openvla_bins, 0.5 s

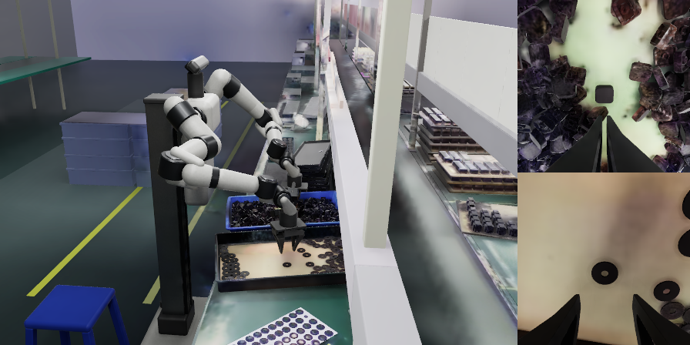R 93 247 1558, -1 94 34, 95 -11 31, 41. L 137 133 1875, 1 94 34, -99 -4 14, 3. Camera 824, 0 -94 -34

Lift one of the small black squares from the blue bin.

128 128 128 128 128 128 118 128 148 135 129 128 129 17
